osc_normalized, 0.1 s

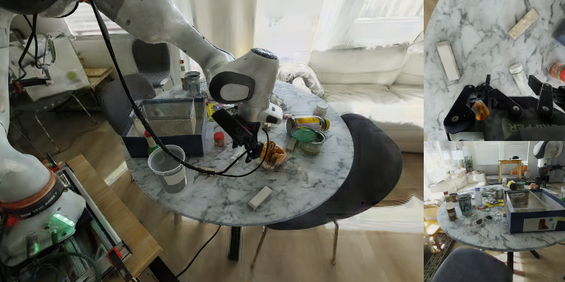R 524 -310 74, -10 8 -99, 31 95 4, 74. Camera 125 -572 576, 52 52 -68, 67 -74 -6

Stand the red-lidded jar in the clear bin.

[0.023, 0.075, 0.015, -0.007, -0.009, -0.036, -0.74]
